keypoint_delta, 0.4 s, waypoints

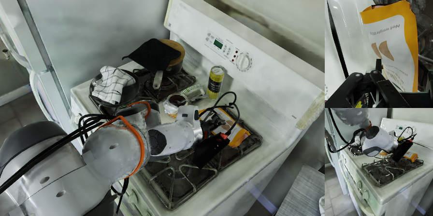R 198 764 553, 65 54 54, -53 83 -19, 48. Camera 863, 0 77 64, 100 0 0

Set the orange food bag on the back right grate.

R476472480497504499501497501
